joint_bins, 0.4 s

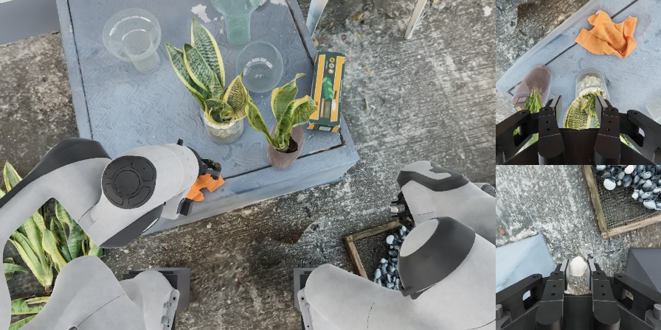R joints -34 2 -10 -161 28 153 -23, 256 -494 345, 6 23 -97, -100 3 -6, 21. L joints -52 -51 13 -153 22 122 104, 321 74 683, 35 -12 -93, 33 95 0, 42. Camera 113 -47 1406, 26 2 -96, 0 -100 -2

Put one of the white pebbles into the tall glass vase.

143 83 150 121 129 101 188 0 128 128 128 128 128 128 128 126
